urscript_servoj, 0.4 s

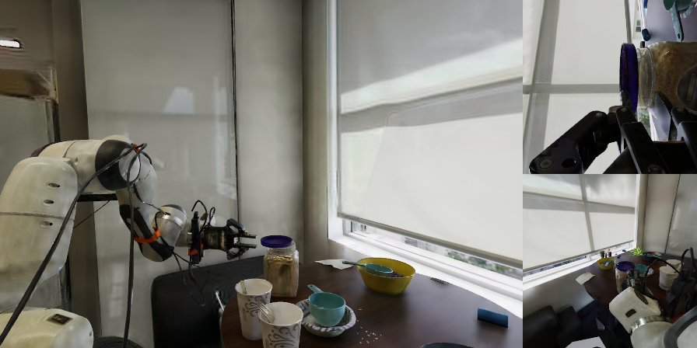R joints 58 21 -3 -112 -83 85 43, 541 289 153, 71 -70 0, 0 0 -100, 28. Camera 168 -555 424, 43 90 -6, 90 -43 -1
servoj([1.0088, 0.3643, -0.0583, -1.9544, -1.4469, 1.4761, 0.7523])
rq_move(174)

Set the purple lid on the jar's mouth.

servoj([1.0211, 0.3747, -0.0721, -1.9309, -1.4432, 1.4732, 0.7361])
rq_move(175)
